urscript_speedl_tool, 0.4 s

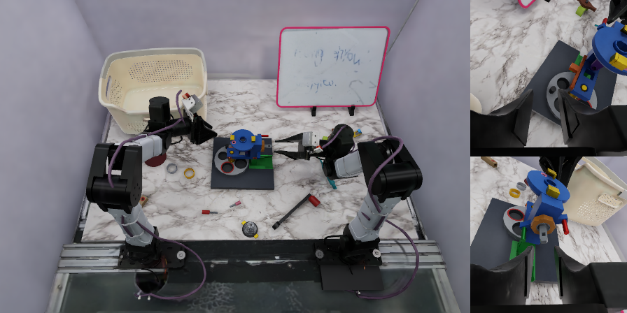R 150 805 494, -100 0 8, 7 -45 89, 30. L -75 806 561, 89 26 39, 45 -23 -86, 36. Camera 940, 1 87 49, 100 -1 0

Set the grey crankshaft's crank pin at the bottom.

speedl(in_tool([0.000, 0.000, 0.000, 0.01, 0.00, 0.00]), a=5) # right
rq_move(170) # right
speedl(in_tool([-0.018, -0.024, -0.037, 0.19, -0.16, -0.08]), a=5) # left
rq_move(155) # left
